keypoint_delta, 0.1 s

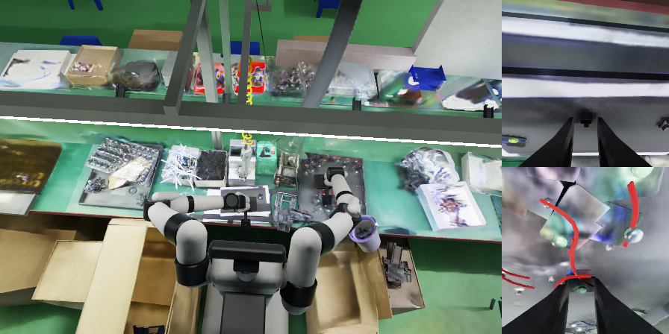R 361 1322 701, -1 95 31, -100 -1 -1, 21. L -12 1316 582, -3 94 33, -100 -1 -5, 20. Camera 1343, 1 86 52, 100 -1 0

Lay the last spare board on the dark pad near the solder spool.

R500500500496500500505500500 L499498503496500501505500502
